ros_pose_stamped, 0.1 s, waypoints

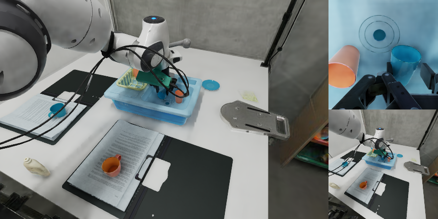R 816 -109 66, 21 2 -98, -3 100 1, 48. Camera 223 -369 559, 67 29 -69, 39 -92 0
pose: {position: {x: 0.8158, y: -0.1090, z: 0.0659}, orientation: {x: -0.012, y: 0.994, z: 0.007, w: 0.107}}
gripper: {position: 0.0476}

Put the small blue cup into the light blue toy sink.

pose: {position: {x: 0.8146, y: -0.1119, z: 0.0648}, orientation: {x: -0.015, y: 0.994, z: 0.006, w: 0.105}}
gripper: {position: 0.0477}
